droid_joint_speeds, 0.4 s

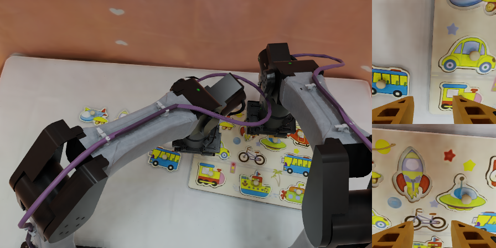R joints 9 105 72 -59 -1 10, 315 -180 62, -3 1 -100, -3 -100 -1, 30. L joints -45 112 83 -58 -1 -43, 265 -29 69, 4 -2 -100, -3 -100 2, 31. Camera 24 -26 813, 37 3 -93, 8 -100 0

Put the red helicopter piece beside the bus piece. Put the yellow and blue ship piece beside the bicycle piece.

[-0.36, 0.10, 0.09, 0.01, -0.01, -0.35, 0.66, -0.31, 0.32, 0.48, -0.20, 0.02, -0.31, 0.66]
